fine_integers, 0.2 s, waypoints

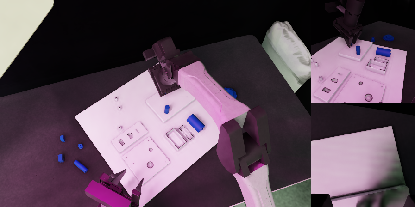R 540 -163 35, 44 7 -90, 16 -99 1, 33. L 275 29 109, 69 -68 -24, -71 -71 -1, 50. Camera 144 8 757, 45 -15 -88, -31 -95 0
53959,-16313,3479,-30200,-2423,-7049,3326,27532,2931,10857,20003,-8356,15632,5026

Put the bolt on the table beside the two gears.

53861,-16343,3590,-30207,-2426,-7034,3053,27532,2931,10857,20003,-8356,15632,4969
